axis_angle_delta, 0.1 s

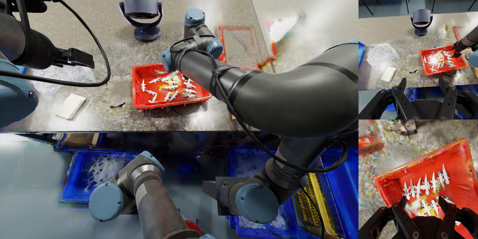R 624 -39 101, 0 0 -100, -97 26 0, 88. L 381 306 428, 50 -1 -86, -3 -100 -1, 88. Camera 80 6 753, 37 1 -93, 1 -100 0

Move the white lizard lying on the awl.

right position: 0.3 -0.1 -1.0; rotation: 0.02 -0.02 -1.00 1.3; gripper: 7.1
